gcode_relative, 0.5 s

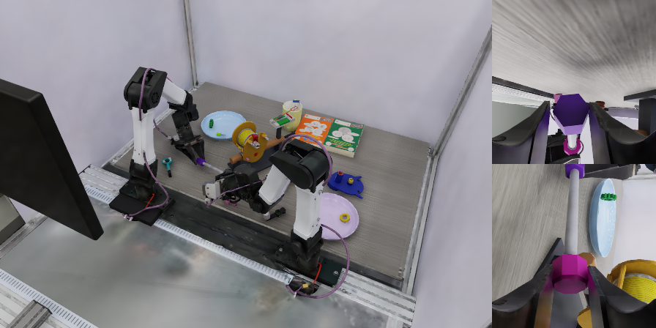R 156 62 89, 34 89 -32, 34 20 92, 26. L 225 227 38, -26 -43 -86, 92 -38 -9, 27. Camera -623 -412 1006, 65 33 -69, 45 -89 0

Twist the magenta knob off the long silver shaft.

T1 G91 G1 X-1.1 Y-1.4 Z-2.9 A-7.4 B-16.8 C6.9 S0.0
T2 G91 G1 X0.6 Y0.2 Z-0.1 A0.8 B1.7 C-0.5 S0.0
